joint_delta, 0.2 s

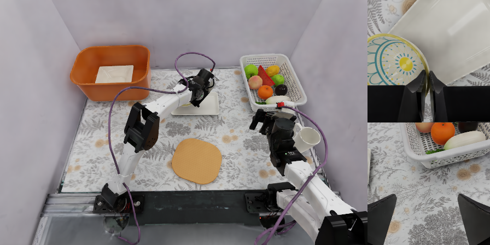R joints 6 49 19 13 15 10, 310 -309 143, 94 -15 -30, -19 -98 -9, 91. L joints -40 137 121 -42 -15 10, 466 -11 76, 56 -12 -82, -61 -73 -31, 5. Camera -128 24 852, 52 2 -86, 0 -100 -2

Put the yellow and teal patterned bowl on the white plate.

L498501470529500496495
